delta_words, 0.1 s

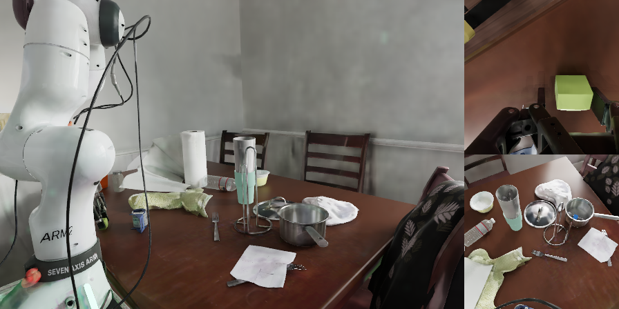R -476 420 911, 22 98 3, -20 2 98, 51. Camera 443, -1 21 98, 100 4 0

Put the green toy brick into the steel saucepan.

R left 6 down 3 away 2 tipleft 1 close 40
